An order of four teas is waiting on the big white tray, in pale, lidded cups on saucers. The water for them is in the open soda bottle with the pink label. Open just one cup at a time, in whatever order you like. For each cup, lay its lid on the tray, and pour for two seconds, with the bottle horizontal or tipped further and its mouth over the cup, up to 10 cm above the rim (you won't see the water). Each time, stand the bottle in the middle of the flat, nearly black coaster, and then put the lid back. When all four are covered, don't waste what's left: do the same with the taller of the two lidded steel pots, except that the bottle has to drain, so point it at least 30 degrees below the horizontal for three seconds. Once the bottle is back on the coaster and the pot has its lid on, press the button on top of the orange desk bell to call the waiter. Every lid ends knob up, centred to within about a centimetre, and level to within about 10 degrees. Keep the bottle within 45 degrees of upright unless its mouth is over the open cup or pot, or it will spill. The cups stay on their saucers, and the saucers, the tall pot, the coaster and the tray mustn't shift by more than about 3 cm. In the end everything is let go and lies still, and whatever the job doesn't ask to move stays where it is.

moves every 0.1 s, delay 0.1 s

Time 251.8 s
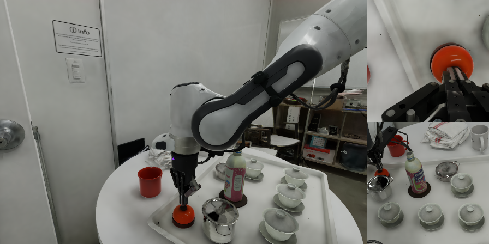C515 R500593365498600500559501419002e605475333

R526435491499500498540
R531440490499501497540
R534445490498501496540
R533453490498501496540
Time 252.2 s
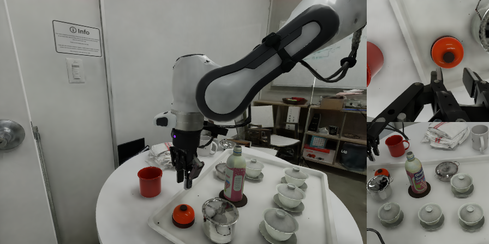C515 R502578364497600501559503419038e608463332

R531457490498501496540
R527467491498501496537
R524476491498501496528
R521482492498501497519
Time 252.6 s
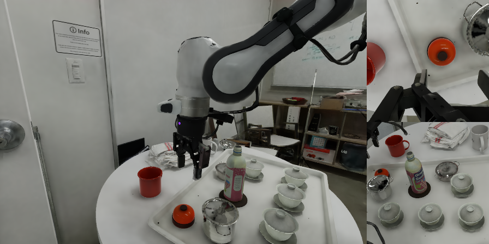C515 R505570364497600501559503419074e610457332

R520486492498501497510
R518486493498501497500
R517485494498501497500
R515485494
